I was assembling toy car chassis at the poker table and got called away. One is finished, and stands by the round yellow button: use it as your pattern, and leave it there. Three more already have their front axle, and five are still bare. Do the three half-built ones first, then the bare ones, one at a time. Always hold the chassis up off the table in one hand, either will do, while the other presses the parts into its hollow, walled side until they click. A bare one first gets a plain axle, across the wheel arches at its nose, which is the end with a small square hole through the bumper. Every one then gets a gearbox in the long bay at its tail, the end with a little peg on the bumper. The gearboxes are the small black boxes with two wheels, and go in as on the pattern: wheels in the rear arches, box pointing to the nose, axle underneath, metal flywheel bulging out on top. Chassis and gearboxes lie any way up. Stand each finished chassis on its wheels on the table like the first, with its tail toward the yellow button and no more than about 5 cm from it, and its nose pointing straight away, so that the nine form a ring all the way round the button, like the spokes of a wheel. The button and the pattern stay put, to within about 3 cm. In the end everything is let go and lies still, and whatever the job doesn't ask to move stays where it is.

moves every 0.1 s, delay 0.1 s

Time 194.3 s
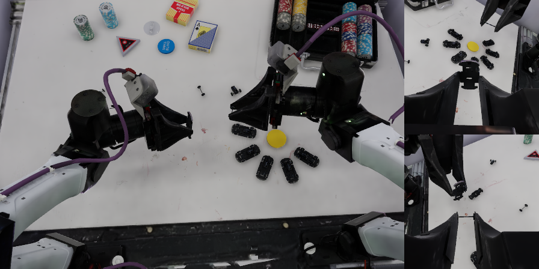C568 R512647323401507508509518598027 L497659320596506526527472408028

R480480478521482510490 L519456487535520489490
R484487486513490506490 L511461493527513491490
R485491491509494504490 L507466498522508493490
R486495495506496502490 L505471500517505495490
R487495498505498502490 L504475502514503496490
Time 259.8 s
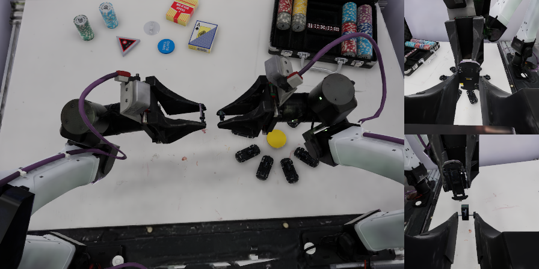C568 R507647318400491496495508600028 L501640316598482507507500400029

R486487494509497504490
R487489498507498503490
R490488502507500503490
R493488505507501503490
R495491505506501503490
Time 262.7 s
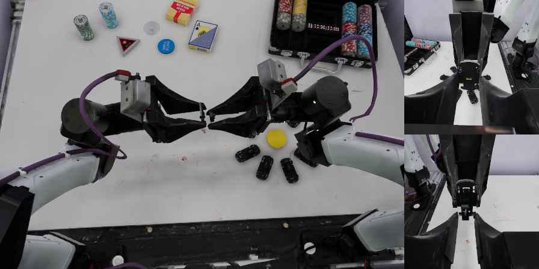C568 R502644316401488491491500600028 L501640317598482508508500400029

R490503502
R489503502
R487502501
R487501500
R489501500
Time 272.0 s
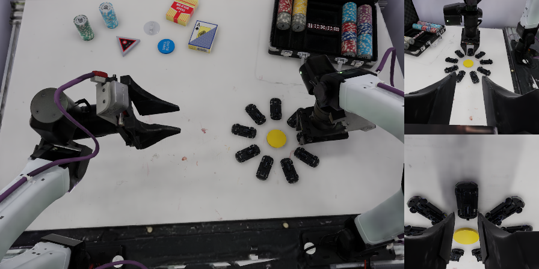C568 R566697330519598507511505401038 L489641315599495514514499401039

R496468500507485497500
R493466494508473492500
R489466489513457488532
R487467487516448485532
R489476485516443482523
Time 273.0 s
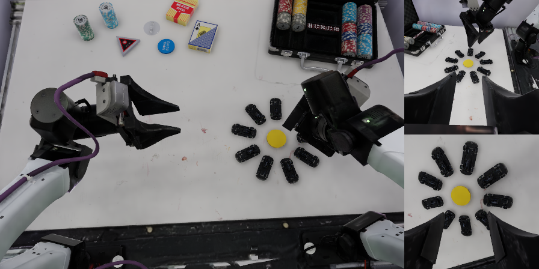C568 R557674323501580560593521470070 L489641315599495514514499401039

R479486498521439482500
R477488497520441484500
R477490498518448486500
R477492498515454489500
R480494500512464492500
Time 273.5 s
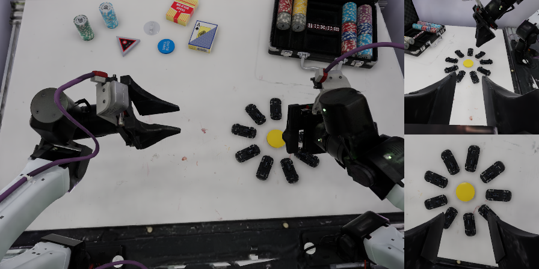C568 R553669321477570567596507526070 L489641315599495514514499401039

R483497501509472494500
R487499501506481497500
R490501502505488499500
R491501502504492501500
R493501503503494501500
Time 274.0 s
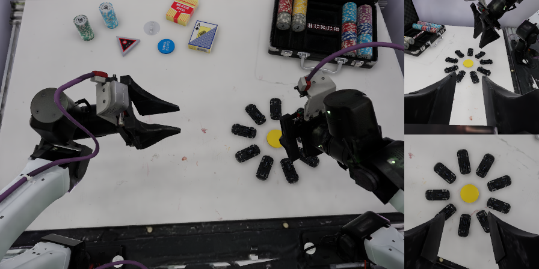C568 R550669320467569565589500545070 L489641315599495514514499401039

R493500503503495501500
R493500503503496501500
R495500502502497501500
R498501502
hold
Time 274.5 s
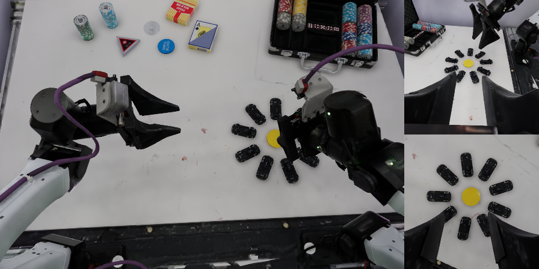C568 R548669321463566565587499549070 L489641315599495514514499401039

hold
hold
R501502499
R501502499
R501502499
R501502499
R501501499
R501501499
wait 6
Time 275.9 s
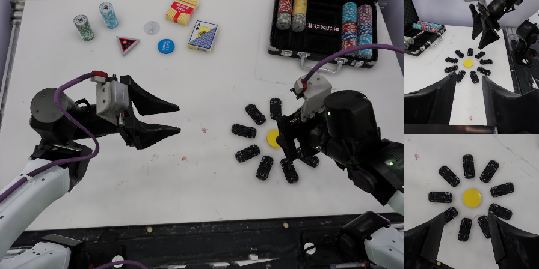C568 R548669321463566565587500550070 L489641315599495514514499401039

hold
hold
hold
hold
hold
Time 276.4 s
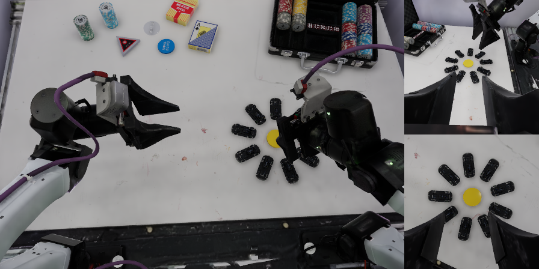C568 R548669321463567565587500550070 L489641315599495514514499401039

done
